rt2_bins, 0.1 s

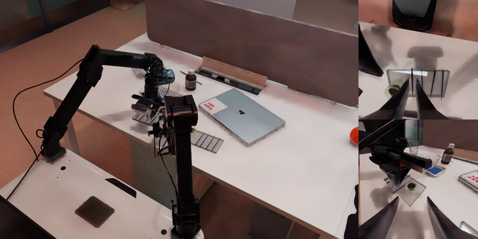R 358 29 48, 63 72 -28, 75 -66 0, 58. L 359 110 40, -19 -3 -98, -13 99 0, 14. Camera -508 -617 940, 65 43 -63, 56 -83 0

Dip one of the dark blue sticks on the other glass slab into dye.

0 128 128 128 128 128 128 86 129 128 128 129 124 128 215
